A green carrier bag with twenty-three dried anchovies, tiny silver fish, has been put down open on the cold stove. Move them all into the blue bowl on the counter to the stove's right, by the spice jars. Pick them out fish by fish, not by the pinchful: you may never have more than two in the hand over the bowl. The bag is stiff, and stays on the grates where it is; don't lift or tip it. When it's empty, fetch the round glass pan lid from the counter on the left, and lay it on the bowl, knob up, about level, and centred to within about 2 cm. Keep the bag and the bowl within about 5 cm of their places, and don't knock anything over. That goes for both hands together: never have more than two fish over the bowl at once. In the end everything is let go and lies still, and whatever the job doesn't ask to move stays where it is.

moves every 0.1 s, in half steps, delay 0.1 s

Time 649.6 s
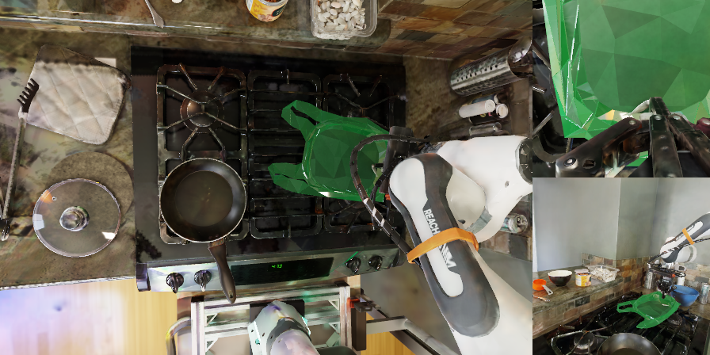C578 R609664255498600500518500598000e563544160

R504470502
R505482504
R505484504
R506484506
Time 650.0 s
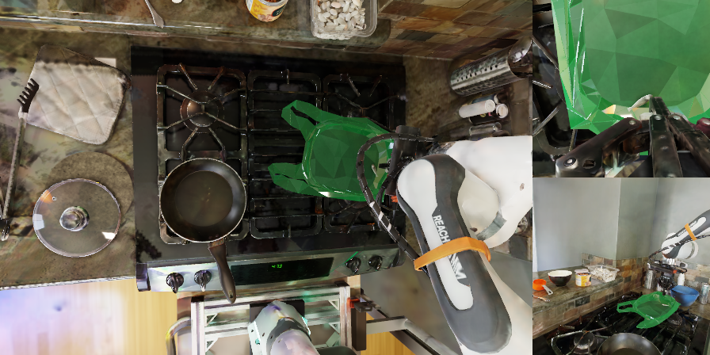C578 R609660255498600501518500598000e562543157

R506484506
R505486504
R504490502
R501494502
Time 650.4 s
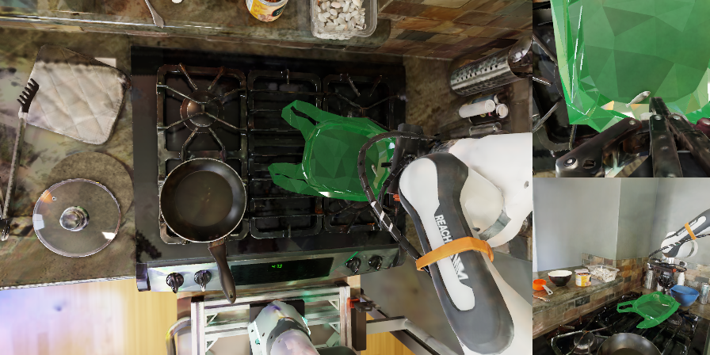C578 R609659256499600500518500598000e562543157

hold
hold
hold
hold
R499500498499484498523
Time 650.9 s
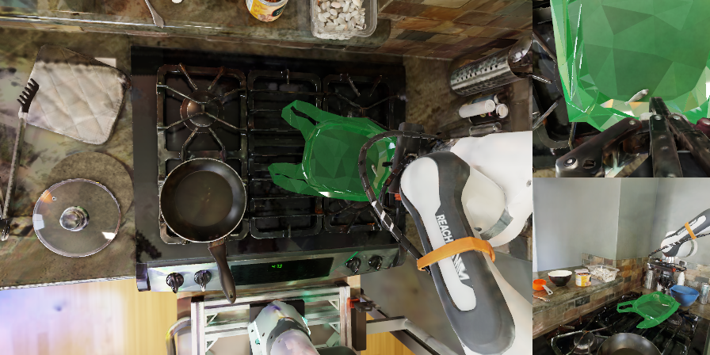C578 R610658256499600500518500598000e562543157

R499500498499468498523
R497502499500454500520
R498502501501446502511
R500502500501444502500
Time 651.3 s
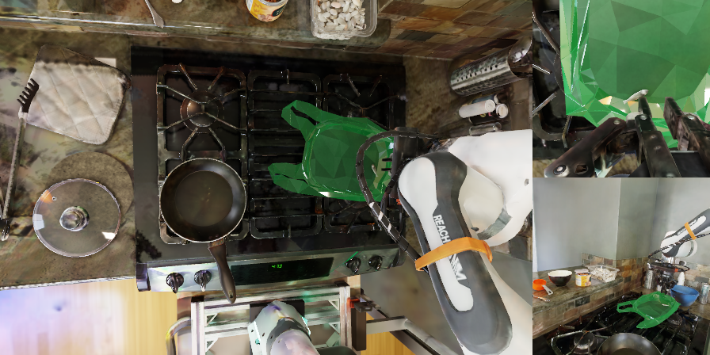C578 R609658256500600499505501600022e562543157

R500504500501442502500
R498504501501442502500
R498504501501442502500
R498504501501442502500
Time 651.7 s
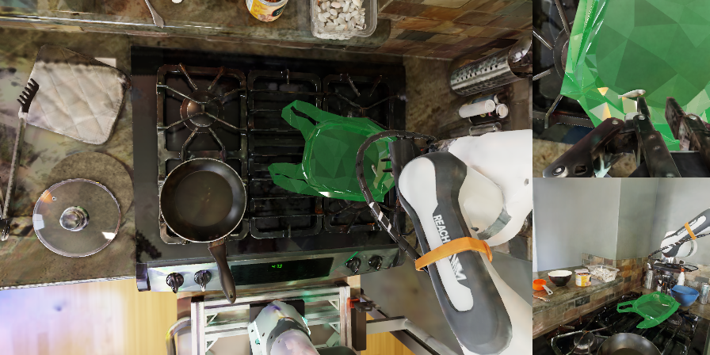C578 R609658256500600500477500597023e562543157

R498506501501442502500
R498506501501442502500
R498506501501442502500
R498506501499442503500
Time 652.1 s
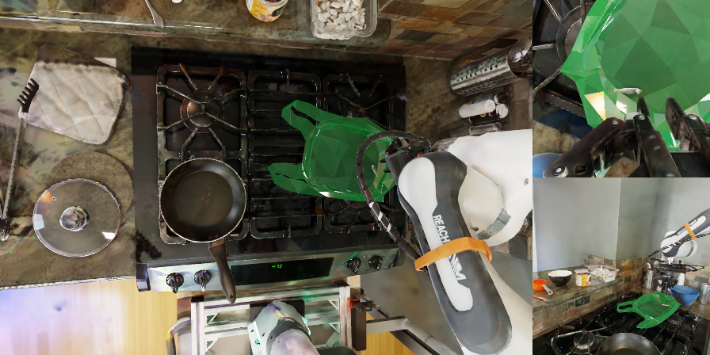C578 R609658256500600500452500588023e562543157

R497506502499442503500
R498508504501442502500
R499508506501442502500
R499508506501442502500
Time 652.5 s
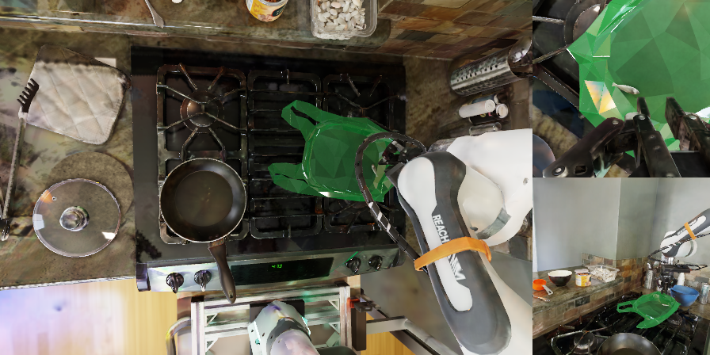C578 R609658256500600499430501571023e562543157

R502508506501442502500
R502508506501442502500
R502510506501442502500
R502510506500442500500
